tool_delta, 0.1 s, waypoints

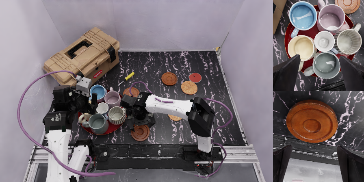R 7 874 300, -4 100 4, 97 3 24, 84. L -244 714 372, 27 62 74, 94 0 -34, 70. Camera 947, -2 86 52, 100 2 0

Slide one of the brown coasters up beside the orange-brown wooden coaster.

R456471519499496523501 L500500500500500500500
